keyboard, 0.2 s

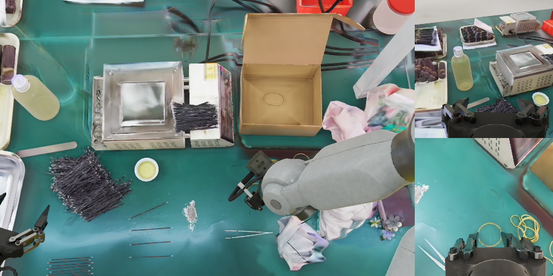R 115 1200 167, -11 99 10, 69 1 72, 43. L -350 997 119, 22 57 79, 96 1 -27, 89. Camera 1212, 0 97 24, 100 0 0

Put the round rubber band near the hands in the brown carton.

R> r1 w1 x8
